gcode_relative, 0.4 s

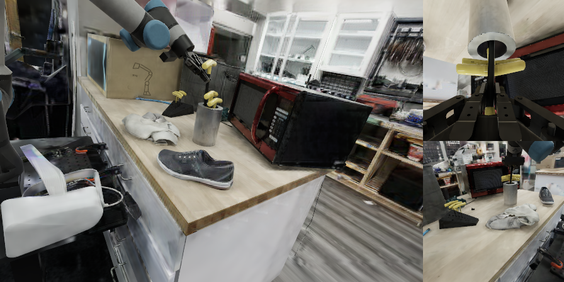R 611 -24 256, 51 -56 -65, 78 62 8, 11. Camera 136 -660 325, 62 69 -37, 78 -60 19

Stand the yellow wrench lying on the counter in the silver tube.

G91 G1 X-0.4 Y-0.4 Z-3.6 A0.0 B0.0 C0.0 S0.2
